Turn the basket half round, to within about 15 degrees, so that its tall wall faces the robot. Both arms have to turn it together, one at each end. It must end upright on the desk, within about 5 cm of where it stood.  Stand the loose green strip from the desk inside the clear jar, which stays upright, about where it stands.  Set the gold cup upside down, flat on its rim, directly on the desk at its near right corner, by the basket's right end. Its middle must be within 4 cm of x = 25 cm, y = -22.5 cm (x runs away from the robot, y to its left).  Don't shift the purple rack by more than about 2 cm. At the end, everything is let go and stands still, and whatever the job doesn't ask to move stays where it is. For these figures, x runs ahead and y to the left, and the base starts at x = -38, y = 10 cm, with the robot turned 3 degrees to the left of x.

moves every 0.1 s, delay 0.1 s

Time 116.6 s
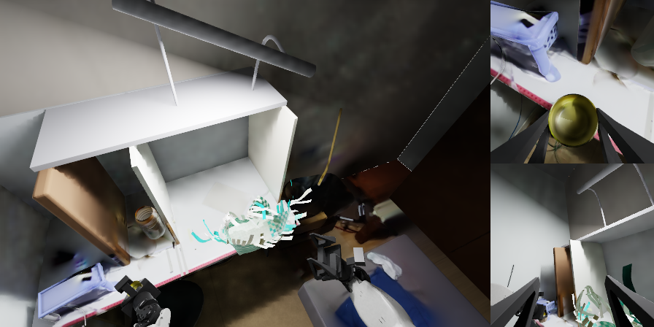C548 R549658312426438527526511596076e608646202 L402722298436560549560499580052e447644172 E500549

R497500499499500501500 L524478480502501494500e530490470
R497499499 L519490482501500495500
R497500499 L524494488500502492500
R497500499 L527488493501502489500
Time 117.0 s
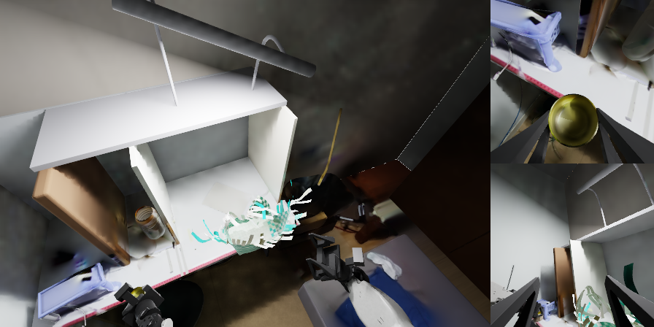C548 R548659312426438527525511596076e607646202 L411717291442565550561494579052e455641164 E500549

R496501498499500501500 L529480498503502489500e524493486
R496501498498500501500 L531482500502502487500e526494489
R496501498e502497499 L536487500502502485500
R497500498498500501500 L530488503502503488500
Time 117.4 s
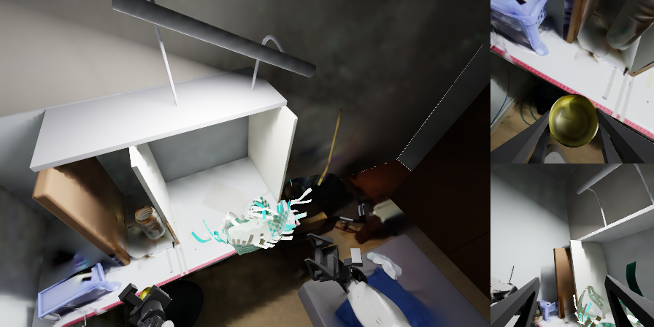C548 R546659312427437528525513596076e606646201 L424710293457572555562479576052e460640160 E500549

R496501498 L526487502501502489500
R498501499498500501500 L530485504502502486500
R498500499 L527485504503502488500
R496501499498500502500 L527486503502503488500
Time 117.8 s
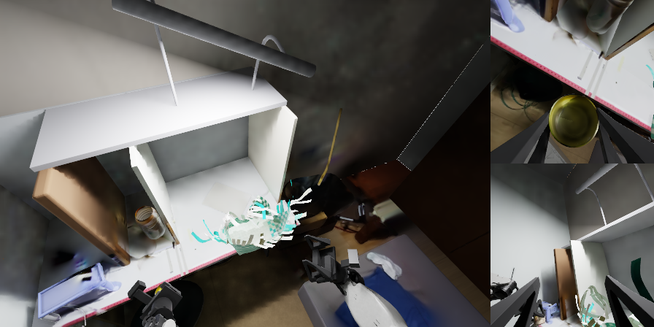C548 R545659312428437528525515596076e606646201 L435706295471576558560467573052e464639158 E500549

R494503497498500502500 L531486503501503486500
R493503497498500502500 L527486504502502488500e498496497
R492503496497500502500 L526485505503502488500e496497497
R492504496496500503500 L529484505502503487500
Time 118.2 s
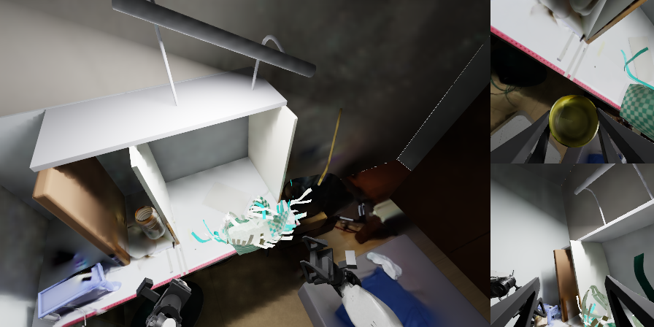C548 R543660311429436530524517595076e604647201 L448702296488579561555454570052e466638157 E500549

R492503496497499502500 L523485504501503489500
R491504496497499502500 L525484506502502489500
R491504496496500503500 L529482506503502486500e497498500
R492504497497500503500 L525484506502502488500e492498500
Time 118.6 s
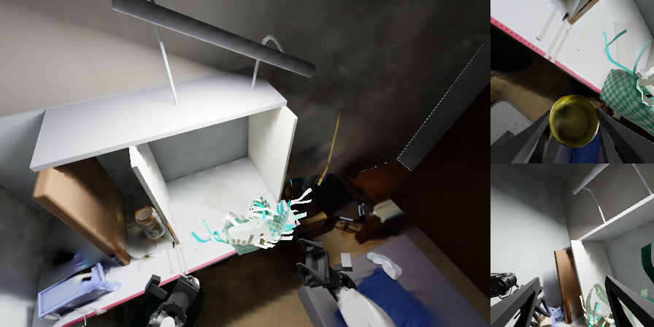C548 R540662310431435532523522595076e602647199 L459696298504578563548443567052e466638157 E500549

R490504495496500503500 L524484506502503489500
R490505496496500503500 L526482507502503487500
R491504496497500502500 L523483507502503489500
R489504495496499503500 L523481508503502488500e495501504
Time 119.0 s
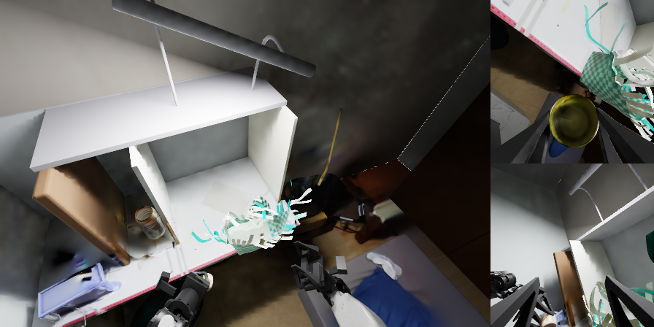C548 R537664309433434535523526594076e600648198 L468692299519575564542435564052e466638157 E500549

R488505495495499503500 L528480509502503486500e493501505
R490505496496500503500 L523483507502503489500
R489506495496500503500 L521481509503503489500
R487506495495500504500 L528479508502503486500
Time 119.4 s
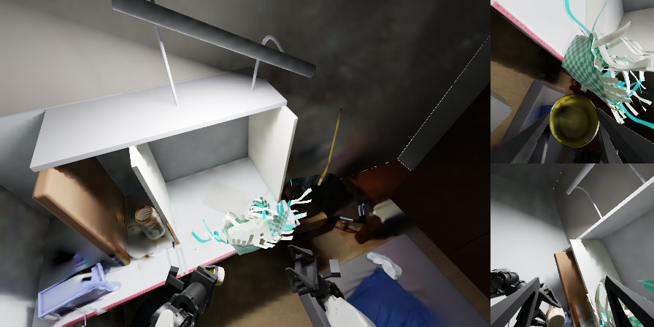C548 R533666307436433538521532592076e596648197 L479686302535568564532427560052e465639159 E500549

R488505495495500503500 L524481508502502488500e494502506
R487506494495500504500 L525480509503502488500e491502507
R488506494495499504500 L527481508502504487500
R489505495496499503500e495499498 L520484508502503490500
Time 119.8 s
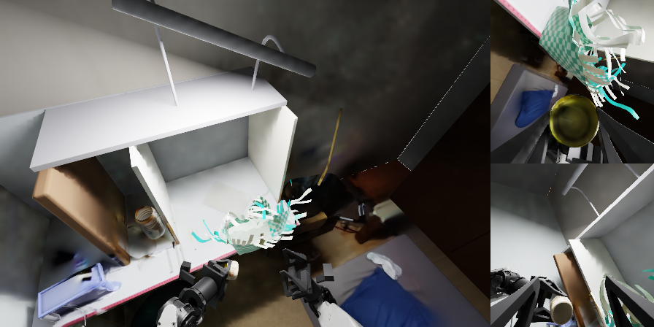C548 R529668306439433542519539590076e593649195 L489679304548559565520421558052e466640161 E500549

R488505494496500503500 L522483509502502489500
R489506496496500503500 L525482507502502487500e496502508
R489505496496500503500 L525484507502502488500e492502508
R492503496497500502500 L512490505501502494500
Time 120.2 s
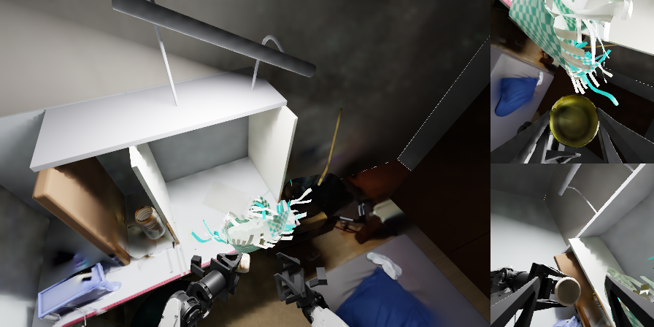C548 R524671304441433545517544588076e590649194 L502672307561546564507416554052e466642164 E500549

R495502497498500502500 L506493505501501496500
R496502498497500502500 L509491504501501494500
R494502498497500502500 L510491504501501494500
R494501497 L509491504501501495500e492500505
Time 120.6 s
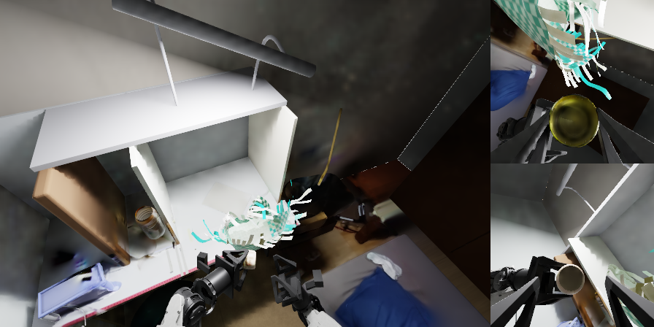C548 R522672303443433547516547587076e588650194 L504670309564543564503416553052e464643166 E500549

R495501497 L509492504501501495500e490500504
R496501498498500501500 L506493503501501496500
R497502498 L502495503
R496501498 L505494503501500497500
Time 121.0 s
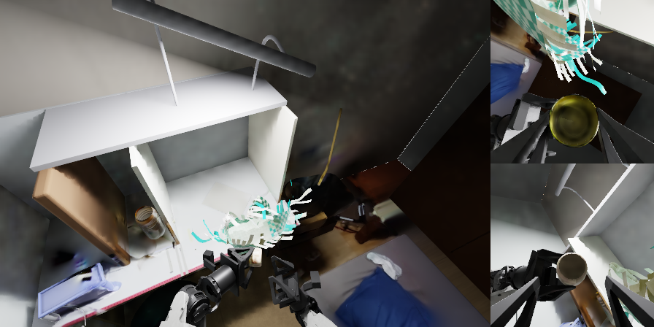C548 R521673303444433548515549586076e587650193 L507668309567539563499415553052e463643167 E500549

R496501498499499501500 L506493503501500496500
R497500498 L503494503e495500503
L502496501e494499502
L501497501
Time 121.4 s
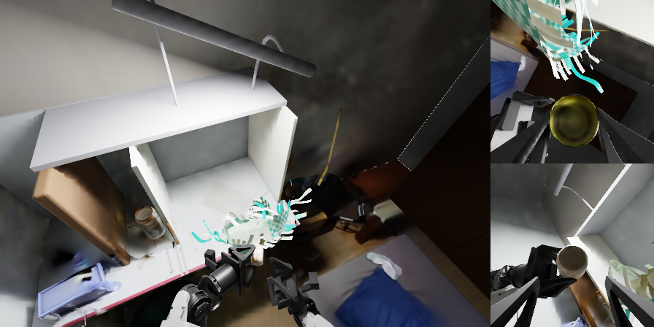C548 R520673302444433549515550586076e586650193 L509667310569536563496415552052e463643167 E500549

L498498501
L498498502
L498498501
L499497501
L500498501
L500498501
L500498500
L500498500
hold
hold
L500498500
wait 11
R495492506499500501500
R491485511
R487481513
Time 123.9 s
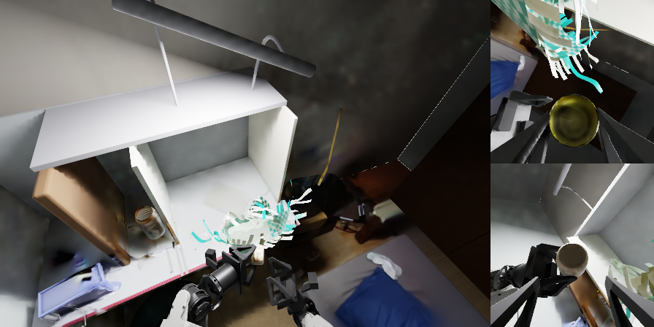C548 R518673303445434550514552584076e586650193 L509667310569535563496415552052e463643168 E500549

R486478514
R487479515
R487479514
R492486508
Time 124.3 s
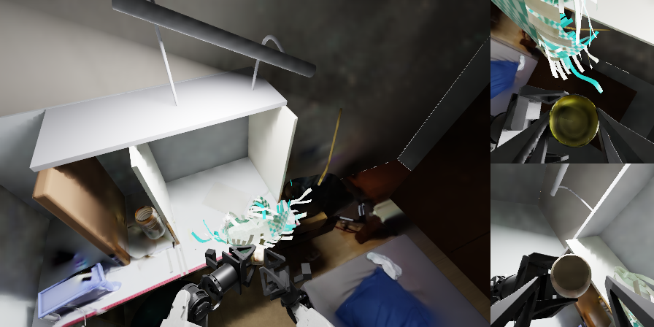C548 R513666308445433550514552584076e585650195 L509667310569535563496415552052e463643168 E500549

R497493503
R500498501
hold
hold
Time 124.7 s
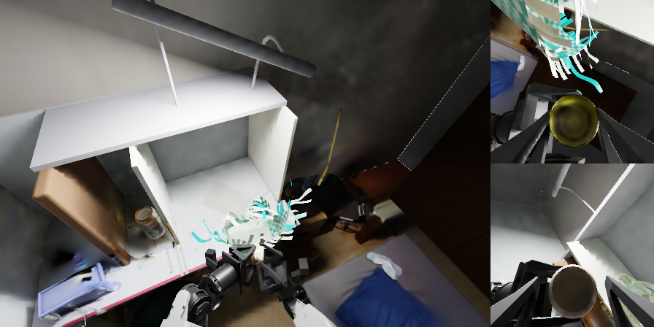C548 R512664309445433549514551585076e584651196 L509667310569535563496415552052e463643168 E500549

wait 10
R500498500
R500498500
R500498500
R500498500
R500498500
R500498500
R500498500
R500498500
R500498500
R500498500
R500498500500500500495
R500498500500500500495
R500498500500500500490
R500498500500500500490
R500498500500500500490
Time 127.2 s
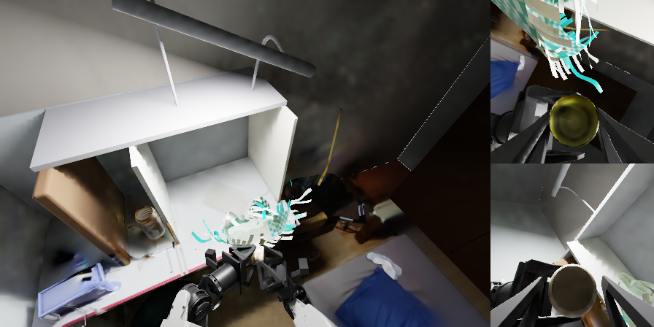C548 R512664309445433549514551585065e584651196 L509667310569535563496415552052e463643168 E500549

R500498500500500500490
R500498500500500500490
R500498500500500500490
R500498500500500500490
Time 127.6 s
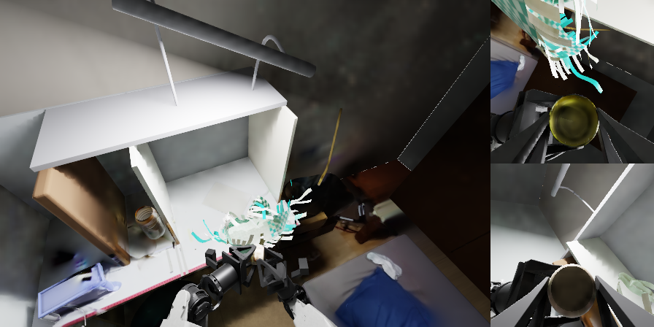C548 R512664309445433550514551585052e584651196 L509667310569535563496415552052e463643168 E500549

R500498500500500500495
R500498500500500500495
R500499500500500500495
R500499500500500500505
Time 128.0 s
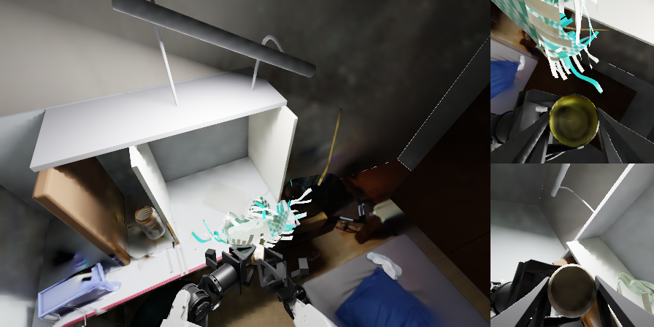C548 R512664309445433550514551585052e584651196 L509667310569535563496415552052e463643168 E500549

hold
R500498500
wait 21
L500498500500500500518
R500498500 L500498500500500500518
L500499500500500500511
hold
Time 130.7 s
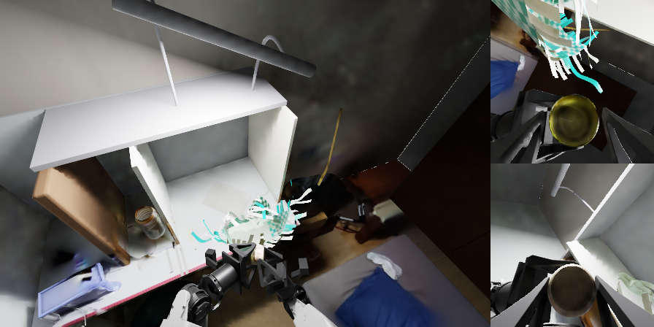C548 R512664309445433550514551585052e584651196 L509667310569535563496415552069e462643167 E500549

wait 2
L490493491
L480488482
R507502505499500497500 L475489478
R513506509499500493500 L479494479
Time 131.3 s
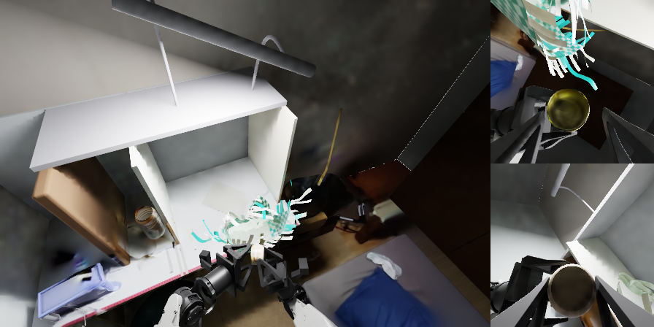C548 R512664310444434550514552584052e586650196 L503663306568534564495414551069e460641164 E500549

R522511514498501488500 L487496485
R531512520498501486500 L490497491
R529509518499500488500 L493499494
R526508518500500487500 L493498495
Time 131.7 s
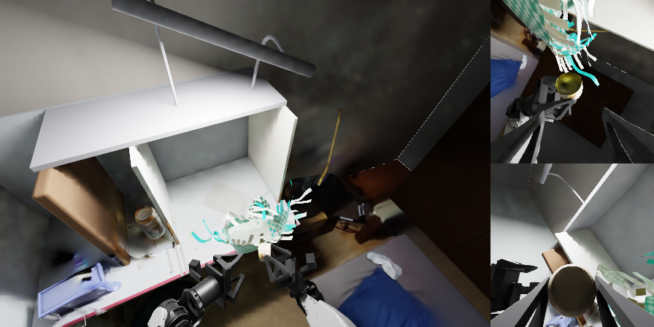C548 R521671316434446552524551583052e594649198 L499663301569536563496415552069e456639158 E500549

R526510518499501486500 L492498494
R523508516499500488500 L493498494
R526509517499500488500 L492499494
R528511520498501486500e520493509 L492498494
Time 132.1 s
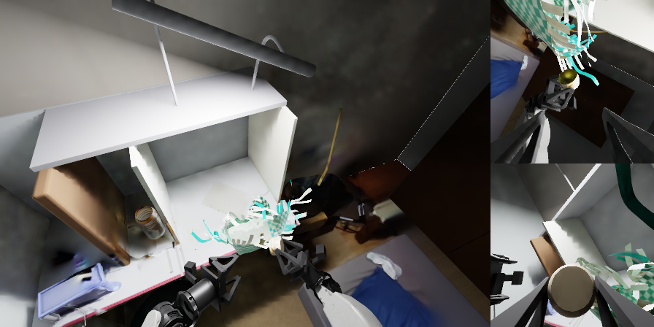C548 R529675322426459553533548582052e603647202 L496663300569536563496415552069e455638157 E500549

R526509518498501487500e517493507 L492498495
R527509517498501488500 L493498494
R527512517498500487500 L493497494
R524510516499500488500 L493497494
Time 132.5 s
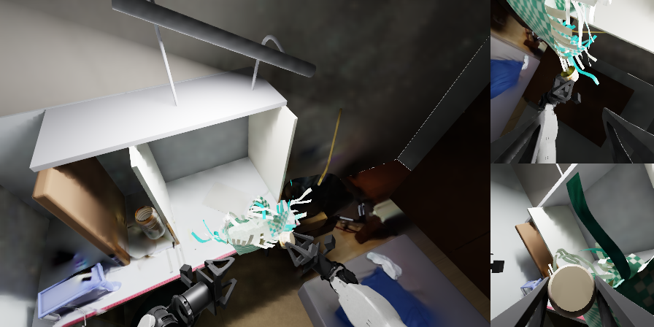C548 R539681329421475555542543580052e610645206 L493663298569535563496415552069e453636155 E500549

R526510518499501487500 L493498494
R528511519498501486500 L492498494
R526509517498500488500 L493498495
R528509519499500487500 L493498495
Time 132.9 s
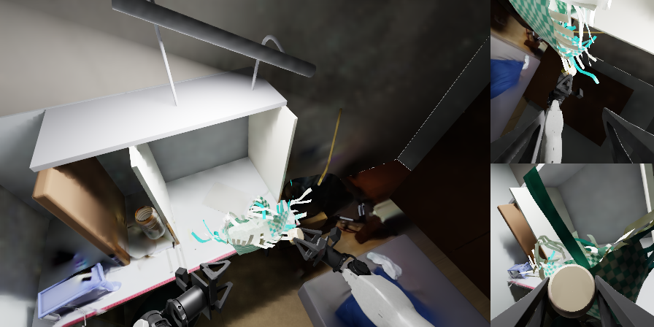C548 R549686335418491556550537579052e617642211 L490663296568536564496415552069e451635153 E500549

R528511520499501486500 L493497495e488494496
R526508518499501488500 L493498495e487494496
R526509517498500488500 L493499495
R527512518498500486500 L493499495
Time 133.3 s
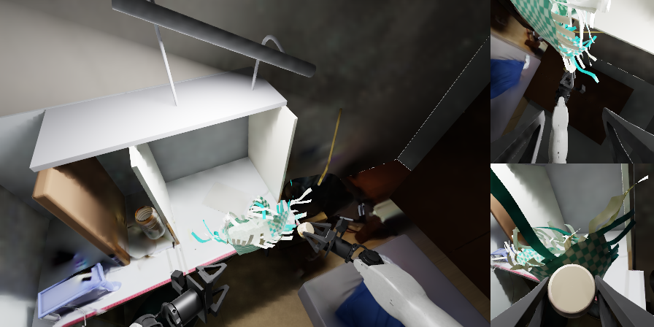C548 R558690342418504557556530578052e622640215 L488663294569535563496415552069e448633152 E500549

R525510518498501487500e508493512 L494497496
R525509520499501487500e505494514 L494498495
R524514522498501487500 L493498495
R519512519498501489500 L494498495
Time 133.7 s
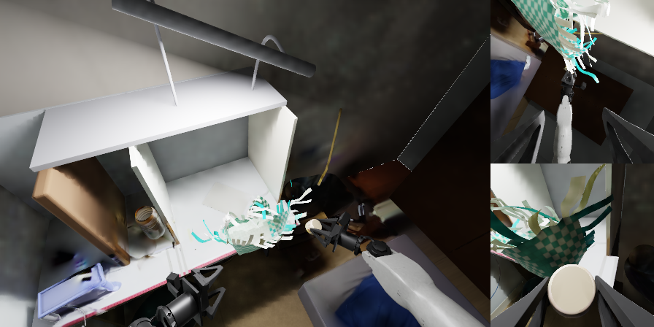C548 R568698349421524557561520576052e625637221 L485663292569535564496415552069e446632150 E500549

R514514522499501489500 L492498494e488492495
R509520524499501487500 L490497492e485490493
R505520525498501488500 L488498491
R495518525499501491500 L489499491
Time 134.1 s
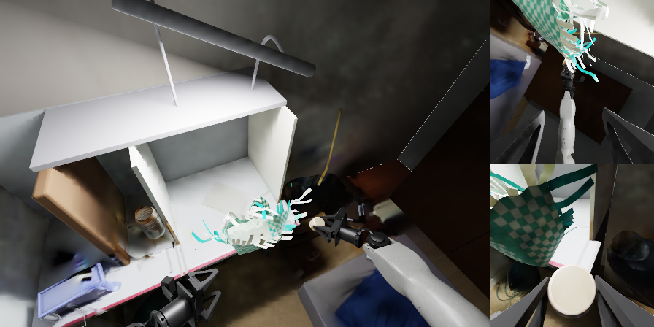C548 R574708357428540557565510575052e624637230 L481663290568536564496415552069e443630148 E500549

R487521524500500492500 L492498492
R481523524499500493500 L491498492
R486512516499500497500 L494498495
R486510516500500497500 L496498496e489493497
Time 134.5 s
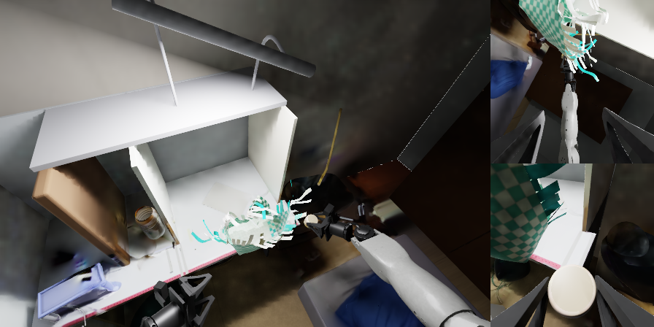C548 R569717365432547556566505575052e617638239 L478664287568536564496415552069e440627145 E500549

R485517519500501495500 L496497496e487492497
R485522521499501494500 L494498495
R482510515 L496499496
R481504513501500499500 L495498496
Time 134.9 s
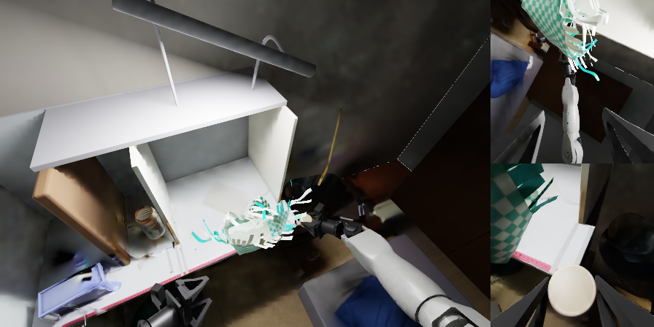C548 R565726370436553556567502574052e609639247 L477663286569536563496415552069e437625144 E500549

R484506512 L495497496
R486508511 L494498496
R490505507 L497498497
R488501506 L498497498e491495499
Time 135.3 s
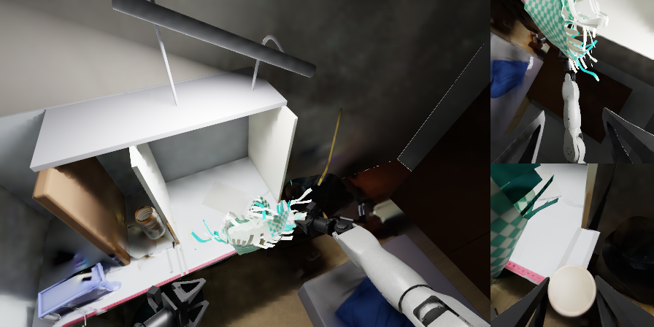C548 R561729373437553557567501574052e603640252 L475663285568536564496415552069e436624143 E500549

R490500506 L498498498e491494499
R490500506 L498498498
R491500505 L498498499
R491501504 L499498499
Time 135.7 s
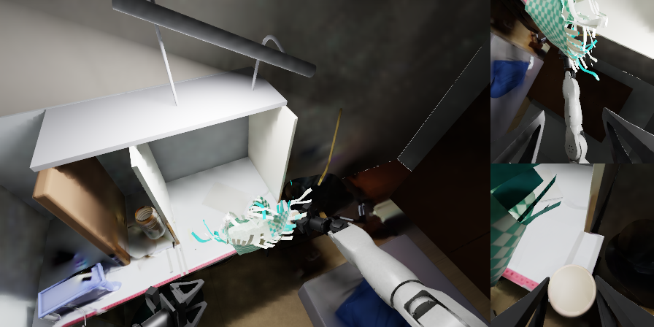C548 R558729375437553557567501574052e600640254 L474663284569536563496415552069e434623143 E500549

R491501504 L499498498
R491500505 L498498498
R494498504 L498498499
R496497503 L499497500
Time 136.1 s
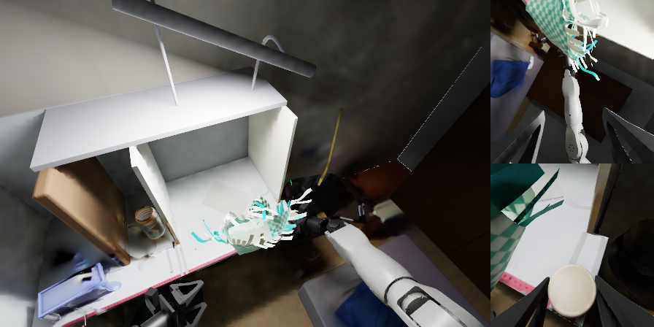C548 R555731376437553557567501574052e597640256 L474663284568536564496415552069e434623143 E500549

R499497502 L500497500
R499497501 L500497500
R498497501 L499498500
R499498501
R499498501
R498497501
R499497501
hold
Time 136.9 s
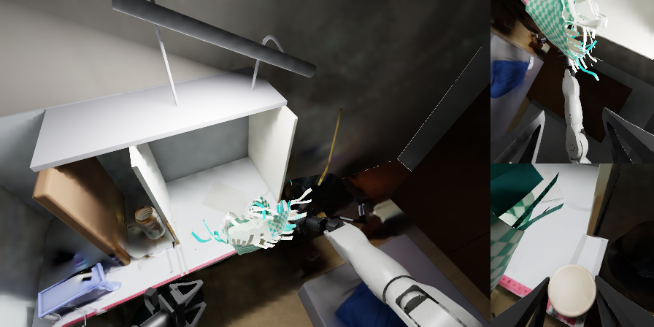C548 R555731376437553557567501574052e597639256 L474663284568536564496415552069e434623143 E500549

hold
R499498500
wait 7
L500498500
hold
hold
hold
hold
hold
hold
R498500501500500499500
R496502502
R494502503
R494502503500499499500
R496502502
